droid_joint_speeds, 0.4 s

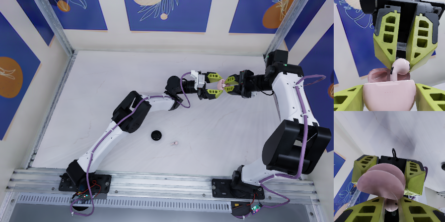R joints -12 89 79 -60 -48 83, 351 -251 220, 37 69 -62, -90 10 -42, 15. L joints -44 157 116 74 51 -9, 373 -234 194, -15 -93 33, -96 6 -26, 50. Camera -132 -38 836, 50 3 -86, 4 -100 -1

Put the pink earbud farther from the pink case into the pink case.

[0.01, 0.00, -0.01, 0.02, 0.00, 0.01, 0.88, 0.00, 0.00, 0.00, 0.00, 0.00, 0.00, 0.53]
